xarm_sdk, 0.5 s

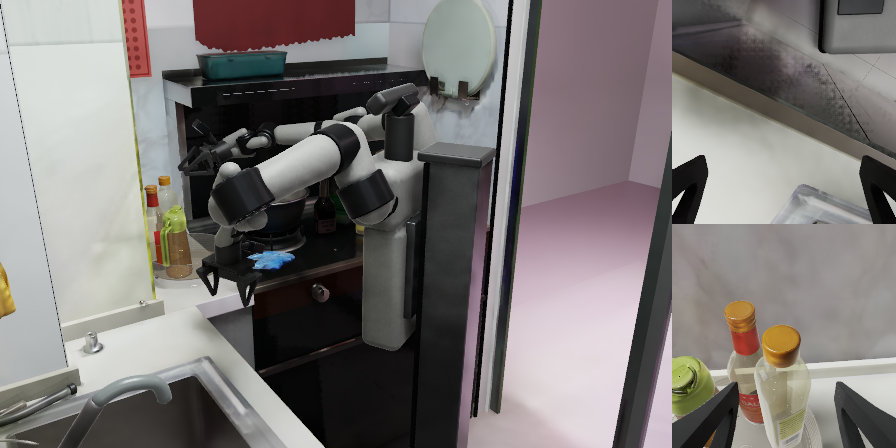R 711 -104 280, 51 79 -34, 84 -54 0, 57. L 356 173 96, 4 -1 -100, -100 3 -4, 89. Base. Camera -451 1158 725, 45 -83 -34, -88 -48 0
right.set_servo_cartesian([711.2, -103.8, 279.7, -180.0, -70.4, 57.3])
right.set_gripper_position(540)
left.set_servo_cartesian([356.0, 173.2, 95.8, -177.8, -0.6, -91.7])
left.set_gripper_position(843)
base.move(0.0, 0.0, 0.0)

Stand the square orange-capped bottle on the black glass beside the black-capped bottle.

right.set_servo_cartesian([741.8, -52.7, 256.7, -178.5, -70.0, 56.2])
right.set_gripper_position(545)
left.set_servo_cartesian([355.9, 173.1, 95.7, -177.9, -0.7, -91.7])
base.move(0.0, 0.0, -0.1)
